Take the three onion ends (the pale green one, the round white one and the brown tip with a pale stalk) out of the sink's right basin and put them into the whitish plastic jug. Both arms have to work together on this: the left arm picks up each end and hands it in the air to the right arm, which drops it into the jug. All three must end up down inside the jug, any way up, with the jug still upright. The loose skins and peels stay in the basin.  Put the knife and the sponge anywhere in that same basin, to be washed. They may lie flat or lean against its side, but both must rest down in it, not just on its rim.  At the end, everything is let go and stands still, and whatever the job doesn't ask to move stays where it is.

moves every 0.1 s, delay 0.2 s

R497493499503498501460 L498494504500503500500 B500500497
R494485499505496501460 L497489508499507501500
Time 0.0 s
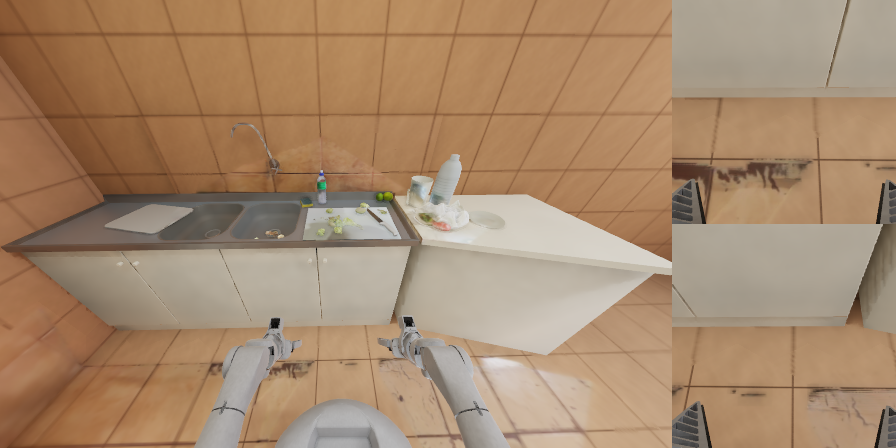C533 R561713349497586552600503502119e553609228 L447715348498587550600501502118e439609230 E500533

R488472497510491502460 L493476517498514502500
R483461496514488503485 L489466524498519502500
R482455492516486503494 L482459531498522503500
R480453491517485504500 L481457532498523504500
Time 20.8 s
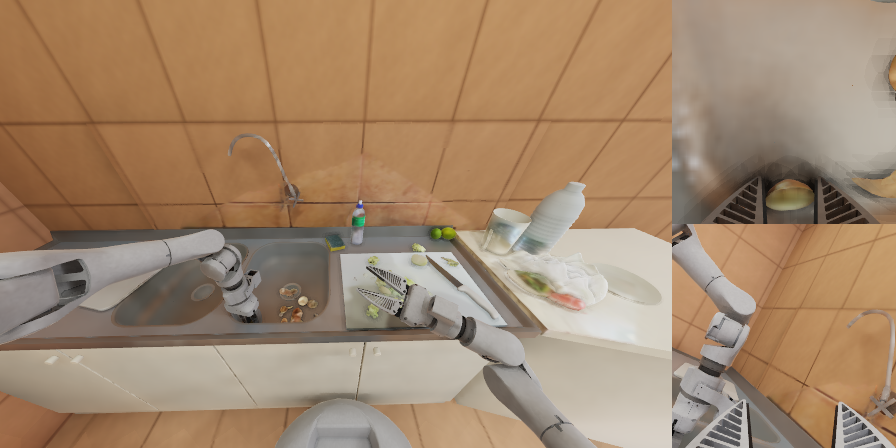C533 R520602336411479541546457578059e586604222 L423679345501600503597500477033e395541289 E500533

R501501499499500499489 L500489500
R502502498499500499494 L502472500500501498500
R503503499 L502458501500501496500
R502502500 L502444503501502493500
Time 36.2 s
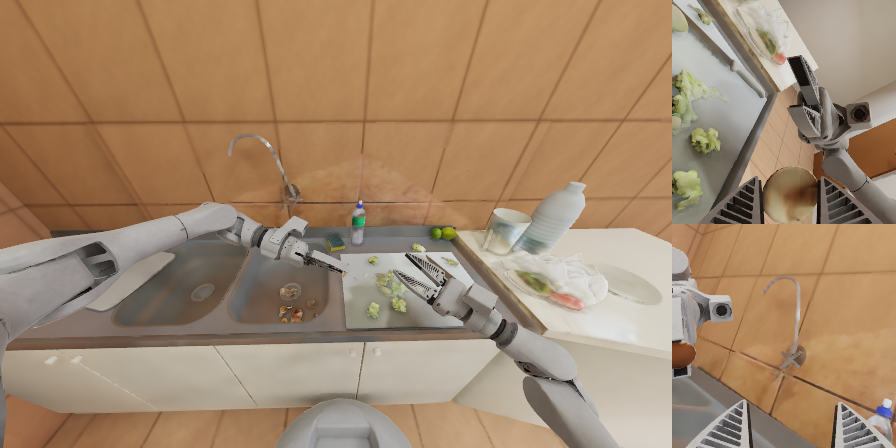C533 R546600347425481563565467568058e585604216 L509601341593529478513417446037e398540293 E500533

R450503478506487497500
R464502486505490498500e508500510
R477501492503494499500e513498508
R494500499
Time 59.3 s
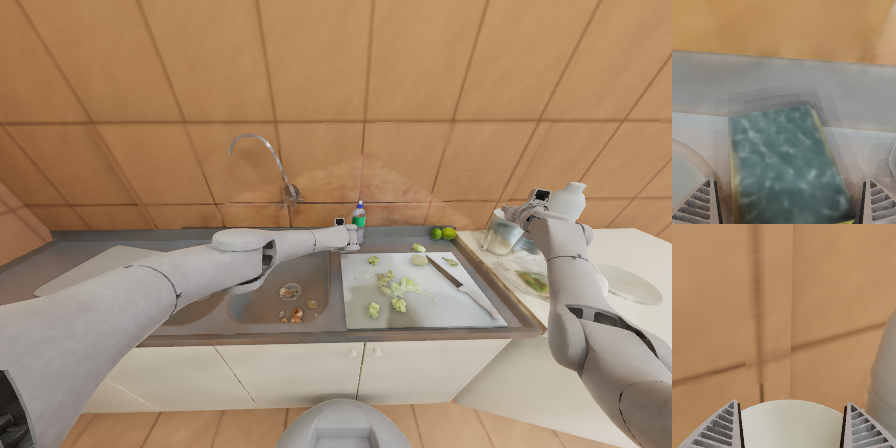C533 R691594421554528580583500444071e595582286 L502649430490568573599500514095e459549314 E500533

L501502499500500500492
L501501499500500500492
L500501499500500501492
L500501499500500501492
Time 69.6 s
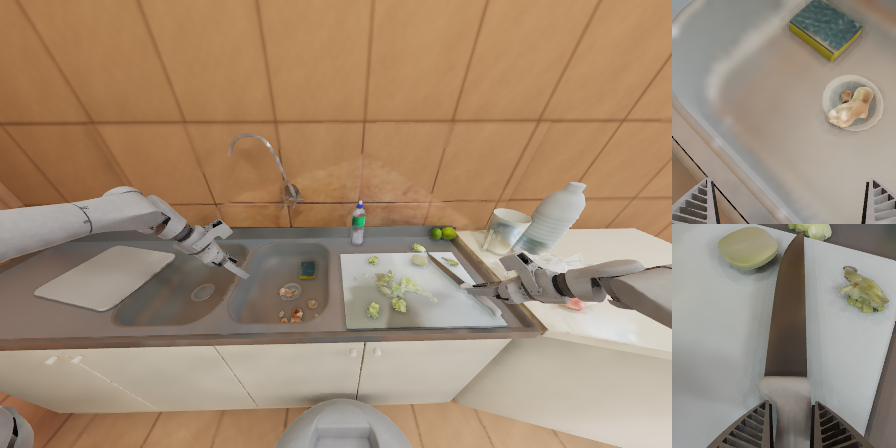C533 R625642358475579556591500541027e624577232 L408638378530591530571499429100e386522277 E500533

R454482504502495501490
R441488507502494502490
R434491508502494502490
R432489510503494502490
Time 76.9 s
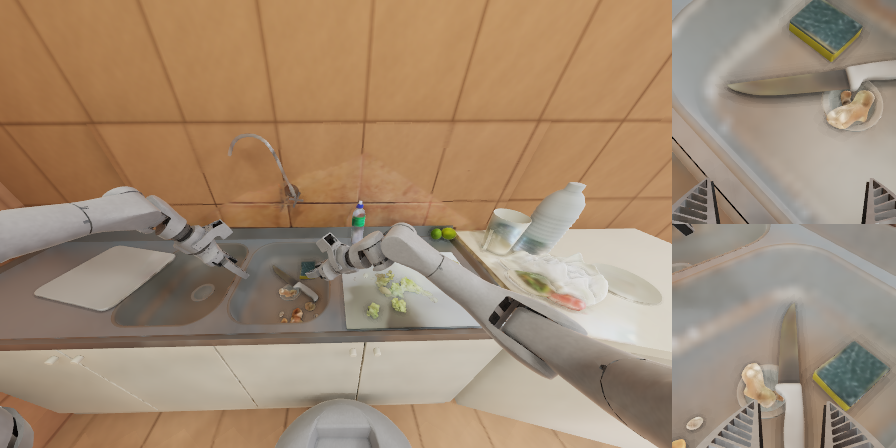C533 R478637375444570544562500578043e581591284 L408638378530591530571499429100e386522277 E500533

R502501500
R501501500
hold
hold
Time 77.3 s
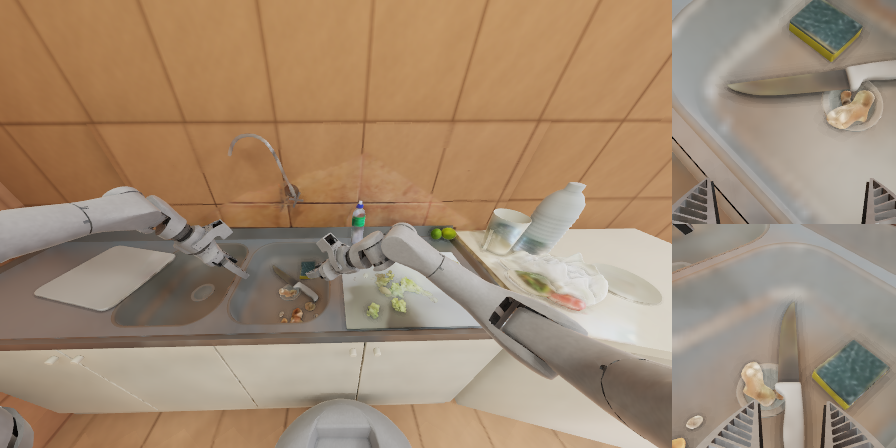C533 R478637375444570544562500578043e581591284 L408638378530591530571499429100e386522277 E500533

hold
hold
hold
hold
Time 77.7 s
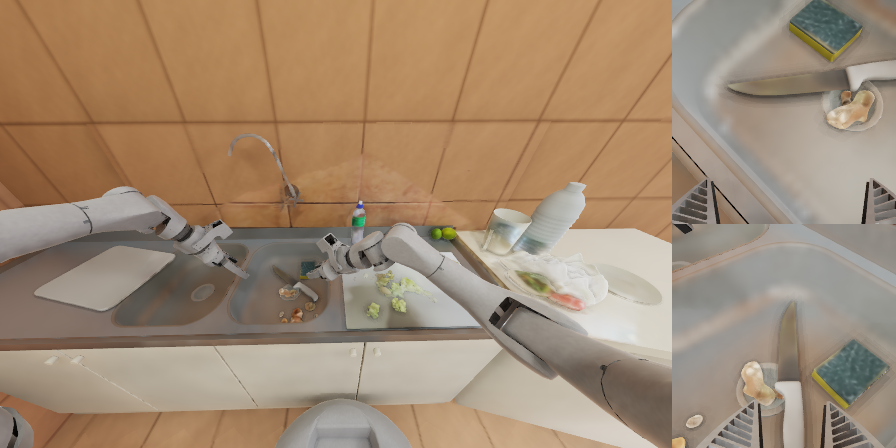C533 R478637375444570544562500578043e581591284 L408638378530591530571499429100e386522277 E500533

hold
hold
hold
hold
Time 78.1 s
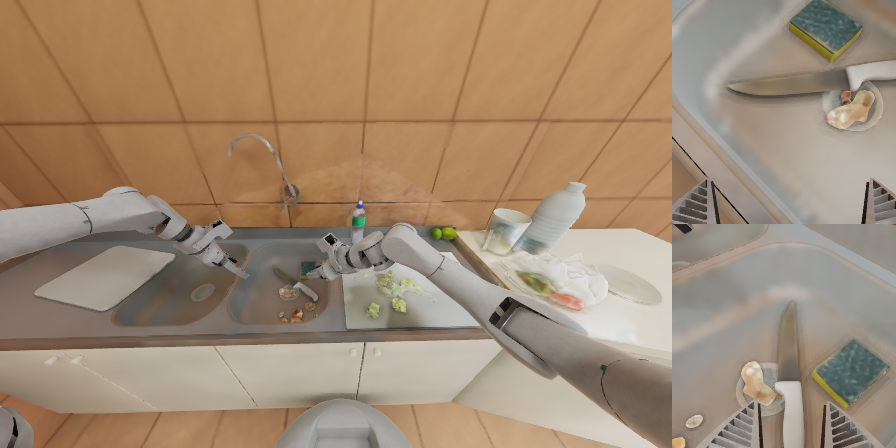C533 R478637375444570544562500578043e581591284 L408638378530591530571499429100e386522277 E500533

done
